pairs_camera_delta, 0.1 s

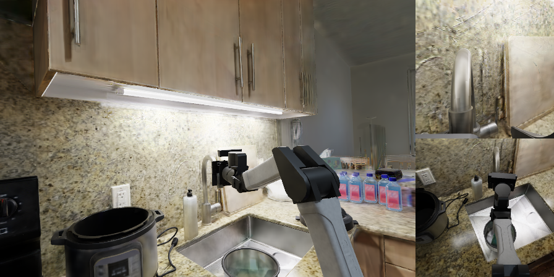R 62 180 890, -26 -4 97, 97 -4 26, 74. Camera 576, -4 -100 1

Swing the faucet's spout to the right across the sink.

position x=+24 y=-18 z=+0 rotation rx=+3.1 ry=-3.3 rz=+1.0
